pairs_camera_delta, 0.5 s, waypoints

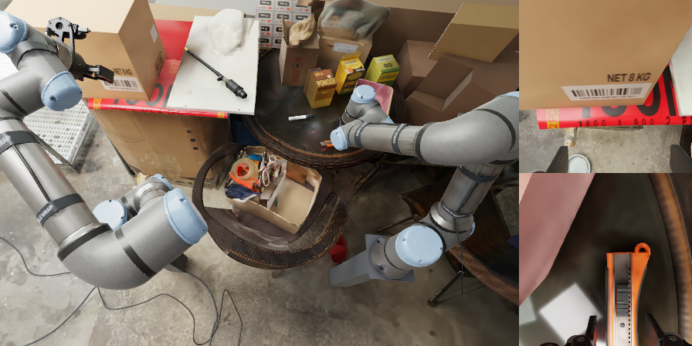R 365 -143 1267, -2 44 90, 13 89 -44, 47. L -488 -283 846, 1 -4 100, 99 10 -1, 88. Camera 1081, 2 -44 -90

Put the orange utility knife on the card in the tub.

R: position x=+0 y=+0 z=+0 rotation rx=-0.2 ry=-0.4 rz=+0.1 grip=-46
